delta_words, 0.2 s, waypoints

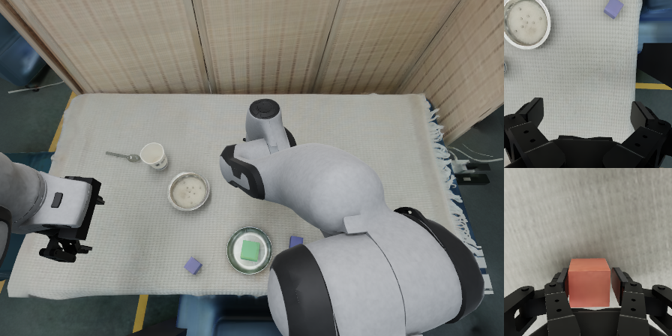R 21 835 368, -1 100 -1, -24 -2 -97, 42. L -322 540 115, 1 100 2, -5 2 -100, 85. Camera 858, 0 91 40, 100 0 0

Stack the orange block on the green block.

R right 1 down 1 away 4 tipaway 1 tipright 1 close 40
